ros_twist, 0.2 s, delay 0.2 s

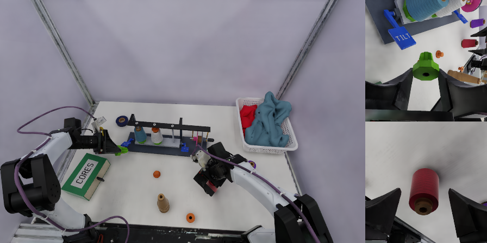R 231 -174 57, 20 28 -94, 79 -61 -2, 91. L 340 268 122, 39 -75 -54, -29 -66 70, 47. Camera -73 -54 849, 63 3 -77, 5 -100 0

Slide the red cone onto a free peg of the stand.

right_twist: {linear: {x: 0.000, y: 0.000, z: 0.000}, angular: {x: 0.00, y: 0.00, z: 0.00}}
right_gripper: {position: 0.092}
left_twist: {linear: {x: 0.000, y: 0.000, z: 0.000}, angular: {x: 0.00, y: 0.00, z: 0.00}}
left_gripper: {position: 0.004}
